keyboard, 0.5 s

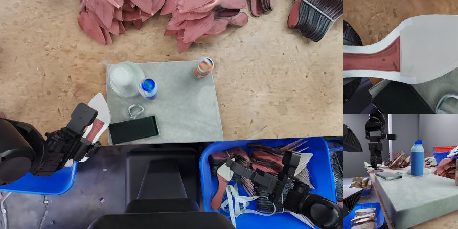R 222 640 -152, -90 13 42, 12 99 -5, 59. L -250 681 -75, 0 100 0, 86 0 -51, 49. Camera 767, 5 100 2, 100 -5 0

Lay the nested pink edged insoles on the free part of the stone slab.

L> d68 r5 s18 e5 x11
